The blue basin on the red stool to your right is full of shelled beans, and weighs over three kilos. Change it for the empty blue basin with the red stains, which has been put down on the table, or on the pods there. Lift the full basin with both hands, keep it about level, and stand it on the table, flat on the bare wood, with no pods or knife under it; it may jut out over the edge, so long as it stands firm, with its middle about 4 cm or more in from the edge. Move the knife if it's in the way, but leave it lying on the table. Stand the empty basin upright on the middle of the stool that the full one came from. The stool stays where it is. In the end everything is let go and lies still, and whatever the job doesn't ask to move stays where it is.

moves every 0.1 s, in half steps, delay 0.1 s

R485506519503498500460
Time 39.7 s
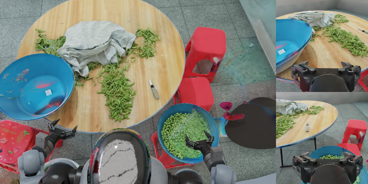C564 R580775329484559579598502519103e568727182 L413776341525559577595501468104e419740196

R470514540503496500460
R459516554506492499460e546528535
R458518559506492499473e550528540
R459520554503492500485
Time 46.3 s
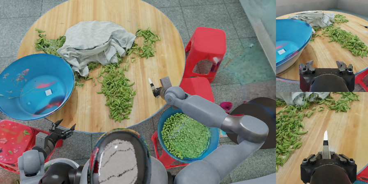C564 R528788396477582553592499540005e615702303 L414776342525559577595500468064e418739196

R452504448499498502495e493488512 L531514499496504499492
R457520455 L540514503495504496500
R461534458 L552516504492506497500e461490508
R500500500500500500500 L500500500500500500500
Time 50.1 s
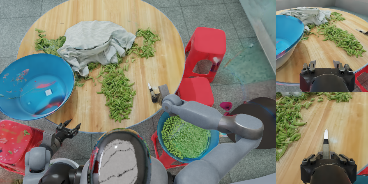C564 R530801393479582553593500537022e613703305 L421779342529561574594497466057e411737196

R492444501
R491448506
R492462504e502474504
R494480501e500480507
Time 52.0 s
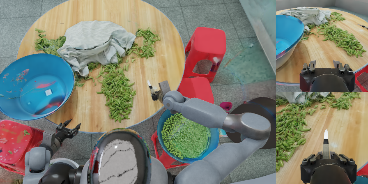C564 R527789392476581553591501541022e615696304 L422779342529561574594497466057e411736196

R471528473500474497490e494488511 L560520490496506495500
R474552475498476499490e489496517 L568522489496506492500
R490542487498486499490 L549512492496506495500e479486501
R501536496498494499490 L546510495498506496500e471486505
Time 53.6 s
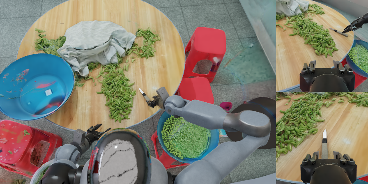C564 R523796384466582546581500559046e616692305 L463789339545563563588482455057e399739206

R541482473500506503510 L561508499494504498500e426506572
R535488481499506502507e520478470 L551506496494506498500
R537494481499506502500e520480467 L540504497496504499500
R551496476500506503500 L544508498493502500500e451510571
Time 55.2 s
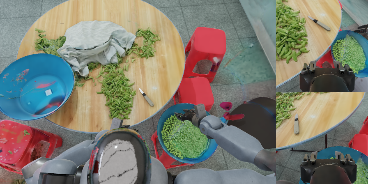C564 R568798365469579553592511537056e631686263 L502792337540581542589477461057e393758272

R569536472498510503500 L540510500487494510500e564518574
R572538472498512503500 L540518500489492512500
R569538472498512503500 L543524500490492510500
R570540470498510503500 L536530505493492512500
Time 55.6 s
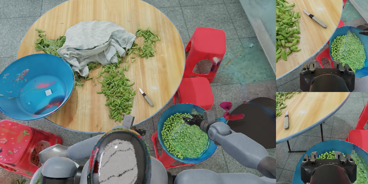C564 R580804360470578555594514530056e632685258 L512793335533587536592479467057e405760290

R569538472498510503500 L529534512500492510500e528440622
R570540470498512503500 L530538510502492507500e538482552
R567540471496510505500 L530544503499492504500
R569540469496510505500 L531544506502490501500
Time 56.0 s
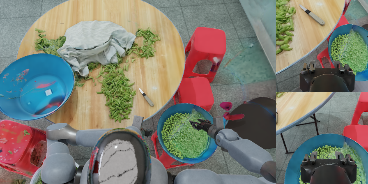C564 R592811355471577557595518524056e632685255 L519799337527589537595483473057e410751311

R575538471498512503500 L528548506506490499500
R571538469498510503500 L526552499506492499500e526508502
R571536469497510500500 L523552500506492499500e522506504
R570536470497510500500 L524548508507494500500
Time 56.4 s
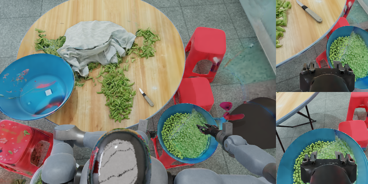C564 R606817351473577558596522517056e632686255 L526807338526587542596482478057e417754311

R566536472498510503500 L524550505506494499500
R570538470498510503500e499516504 L522554504507492498500
R571536469498510503500e499520504 L518554506507492498500
R571536466498510503500 L519554505507494498500
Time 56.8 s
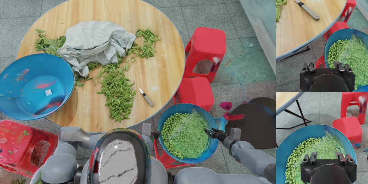C564 R618823346474576560596525510056e632688257 L531815340526583549596481481057e422756309

R570536468498508503500 L517554511507494498500
R568534474496508502500 L516554509504496498500
R562532474497508500500 L510546510503496500500
R546524479500506500500 L507536508504496501500e512518474
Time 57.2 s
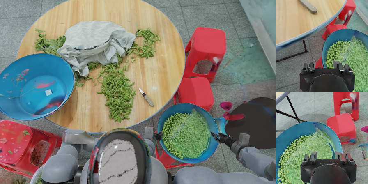C564 R630829341476576561596528504056e631691260 L536824342527580553596479483057e425759306

R536522479497504500500 L505530506e511516476
R532518484497504500500 L502530504
R527516488 L501522508500498500500
R521516489497502500500 L501518506
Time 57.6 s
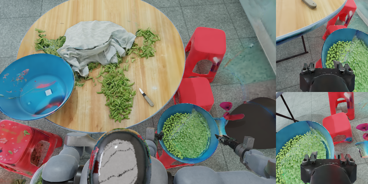C564 R637832339477576561596529500056e631694262 L538829344527579555596479483057e428761304

R517512491 L500516503
R514510491499502502500 L500514503
R513510490 L500514503
R513510490 L498514503500498500500
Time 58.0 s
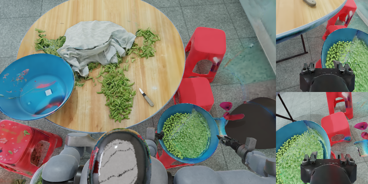C564 R640834338477576561595530499056e631696264 L539831345527579555596479483057e428761303

R512510491498502499500 L498514503e502508487
R512510491 L499512502
R505506494 L498510499
R504504495 L497506498
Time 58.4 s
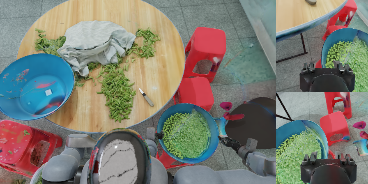C564 R642835337478576561595530498056e630697264 L539832346527578556596478484057e429762302

R501504496 L497506498
R501504496 L497506498
R500502497 L496504499
R501502496 L498502499
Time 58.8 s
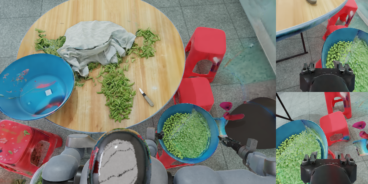C564 R642835337478576561595530498056e630697264 L539832346527579556596478484057e429762302

hold
hold
hold
hold
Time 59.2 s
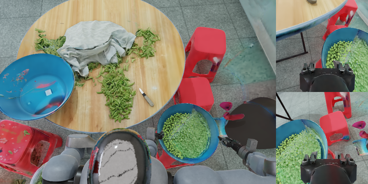C564 R642835337478576561595530498056e630698265 L539832346527579556596478484057e429762302

R494524515501502498500 L504526515501500498500
R487546530 L508550529502502497500
R478558539 L508564539
R489554542 L511564541
R495534529 L510542530
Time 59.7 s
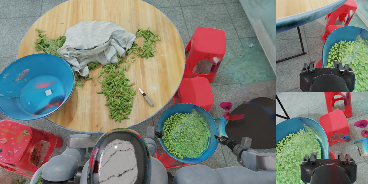C564 R639844342479576561596529497056e628704271 L542842351529578556596477482057e431763301

R495528526 L504536531e519506492
R497532528 L513536532e526506492
R491532528501500498483 L509536524500498500482
R494522521501500498483 L504528518500500500482
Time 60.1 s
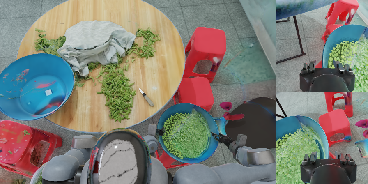C564 R637851348479576562596529497054e625712276 L544849357529578556596477483055e436763301

R504510508500500500460 L502514511500500500460
R504502505500500500460e498508493 L501504506500500500460
R503500502500502500468e502504491 L503498502500500500468
R500498503502502501487 L503498502500500500487
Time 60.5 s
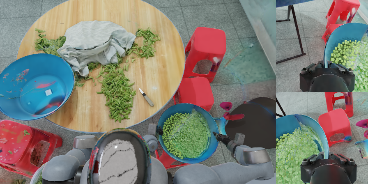C564 R638853349480576561596528497010e623715277 L544852358529578556596477482009e438763301

R496498502502500501491 L500498503500498500491
R498496503502500501491 L500498503500498500491
R498496503502500501491 L500498503500498500491
R495492504 L500494503
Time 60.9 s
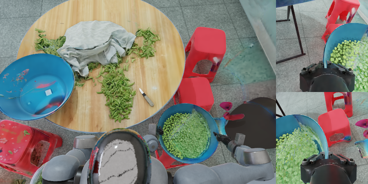C564 R638853349480576561596528497010e623715276 L544852358529578556596477483010e438763301

R495488504 L502488501
R495476504 L503476500
R500464507 L507464500
R508448509 L516446502
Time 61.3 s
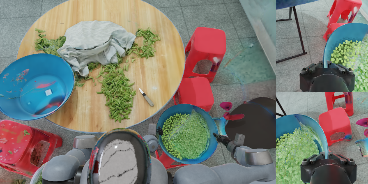C564 R636852347479577560596529497009e624713275 L543852357527579555596479484012e438763301

R516436512 L525430504504502495490
R518442513 L526432509505502494490
R514454515 L522442511505502494490
R509470514 L516460512504500495490
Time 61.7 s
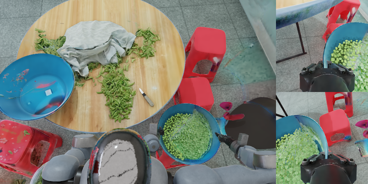C564 R637845346478577560596529497008e627706272 L544845355527579555596479484012e436763302

R508480516 L516468512
R508484516 L516474515504500495490
R508484516 L516474515505500496490
R509484517 L516474515505500496490
R509484517 L516474515504502495490
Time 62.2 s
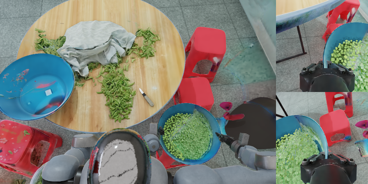C564 R638843346479577560596529497008e628704271 L544843355527579555596479484012e436763302

R506488515 L514478511
R506492509 L511484506
R502496504 L509490502
L507494500
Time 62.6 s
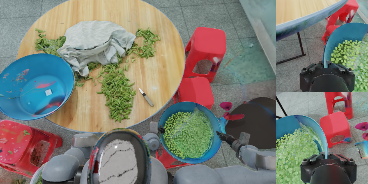C564 R638842347479576561596529497009e628704271 L545841357528578555596478483011e436762303

L506494499
L503496500
hold
hold
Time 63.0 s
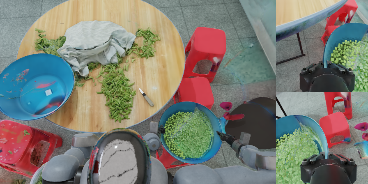C564 R639841347479576562596529497009e628703270 L545841357528578556596477483011e436762303

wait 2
R501488498 L505486496
R505474494 L509472494
R511454488 L514450491
R512442484499502502492 L518438489500502500490
R516422482499504502492 L520418493
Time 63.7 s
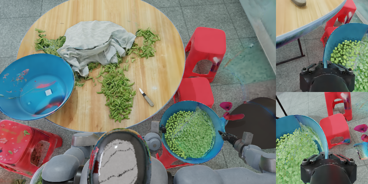C564 R640835346479576562596529497009e630698266 L547834356528578556596477483011e436762304

R515410484499506502492 L521406499502504501490
R511404496500506503492 L518398513502506501490
R505406504500506503491 L513400525500506500490e509490517
R495408516502508501491 L504404541500506500490e504486521
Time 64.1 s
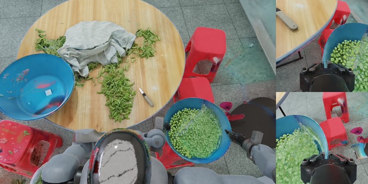C564 R644818344481576562595529493009e632686253 L551816356530578555595478479010e438759308

R491410521502508501491 L501408548500506500491
R484416528502508501491 L496414555502508501491
R482416534502508501491 L493416562502508501491
R477418537500508503490e493472470 L488420566502508501491
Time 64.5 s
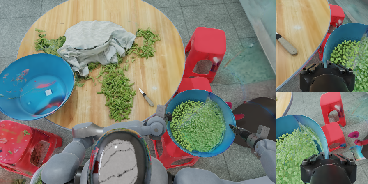C564 R644801347486576563595529487010e630679241 L552798365533578553594478473010e438754315

R475416539502506504490e494474475 L488422566500508500491
R470420540502506501490 L482424567499506502491e480436565
R467424540 L478428566499506502491e475426569
R462436557 L471444568
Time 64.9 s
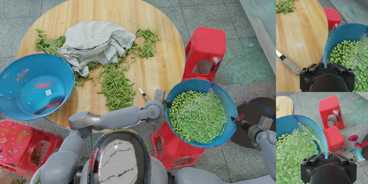C564 R641786354489577563594529481011e629676236 L550782377537578550592477468009e436745325

R458450566 L464460568502498501492
R459468557 L462478557e472452534
R460474560500494503490 L462484554499494502492e468444536
R459474567502494501490 L461486558500494503492
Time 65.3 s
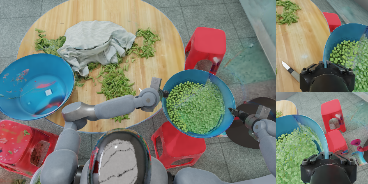C564 R636777364489576564594529481011e630678238 L545773388537578550592478467009e431736332

R460476565503494502490 L461488558500492503492
R459478567502494504490 L460490555499492502492
R460480570500494503490 L459490557499492502492e470450523
R460480570502492501490 L459490557500494500492e468442526
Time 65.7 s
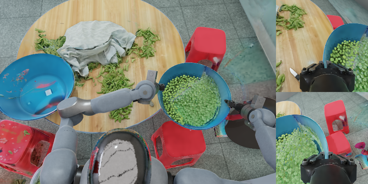C564 R630775376488577563594529483011e631682245 L538771397535578552593478470009e427730335

R460478570503492502490 L461488558500494500492
R460482570502492501490 L459492557499492502492
R460484565502494501490 L460494553499492502492
R460480570503494502490 L459492557500492500492e482466511
